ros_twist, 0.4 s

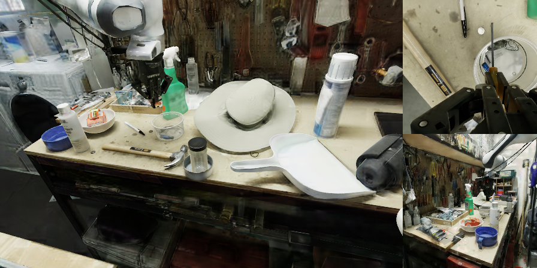R 535 -266 136, 4 12 -99, 80 -60 -5, 11. Camera -53 -614 453, 79 26 -56, 27 -96 -6

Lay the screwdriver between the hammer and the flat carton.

twist: {linear: {x: -0.023, y: 0.076, z: 0.000}, angular: {x: 0.33, y: -0.17, z: 0.52}}
gripper: {position: 0.000}
